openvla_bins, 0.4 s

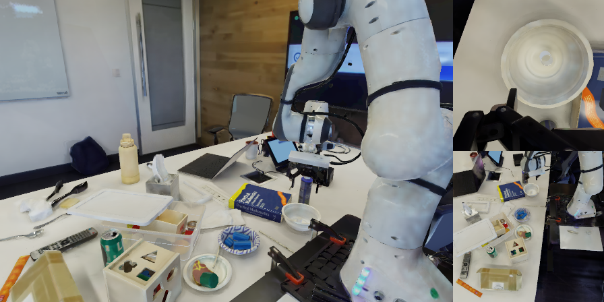R 304 153 1027, -3 94 33, -91 -17 39, 87. Camera 651, 3 -94 -34

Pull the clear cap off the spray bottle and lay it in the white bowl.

done
